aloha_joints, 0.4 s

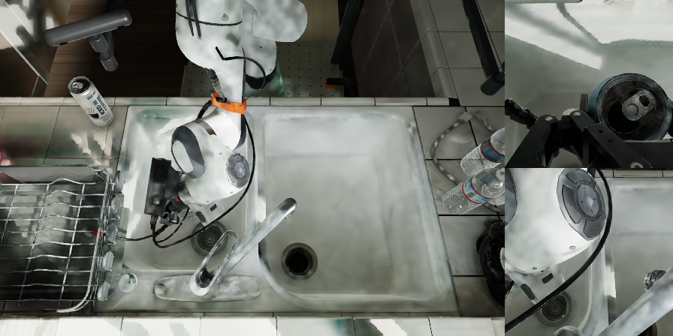R joints -16 10 0 -138 -69 138 -49, 460 -243 -45, 1 -65 -76, -100 -2 1, 66. Camera 736 23 839, -41 -2 -91, -5 100 0
[-0.279, 0.183, 0.006, -2.406, -1.203, 2.400, -0.854, 0.75]

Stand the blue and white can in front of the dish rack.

[-0.276, 0.168, 0.009, -2.414, -1.182, 2.389, -0.877, 0.74]
